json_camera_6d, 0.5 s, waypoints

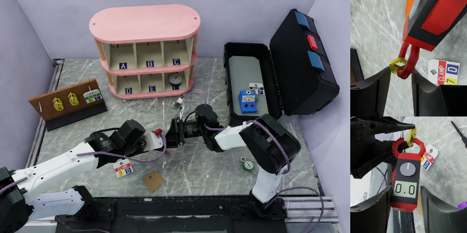R -56 96 919, -99 12 9, 8 -4 100, 37. L -162 98 929, 20 -4 98, 28 96 -2, 27. Camera 961, 2 -52 -85
{"right": {"position": [-0.056, 0.096, 0.919], "rotation": [-0.125, -0.992, -0.026, 0.083, -0.037, 0.996], "gripper": 0.037}, "left": {"position": [-0.162, 0.098, 0.929], "rotation": [0.937, -0.281, -0.206, 0.283, 0.959, -0.024], "gripper": 0.027}}

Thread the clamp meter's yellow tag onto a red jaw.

{"right": {"position": [-0.056, 0.097, 0.919], "rotation": [-0.126, -0.992, -0.032, 0.078, -0.042, 0.996], "gripper": 0.000}, "left": {"position": [-0.160, 0.097, 0.934], "rotation": [0.946, -0.278, -0.168, 0.274, 0.960, -0.047], "gripper": 0.000}}
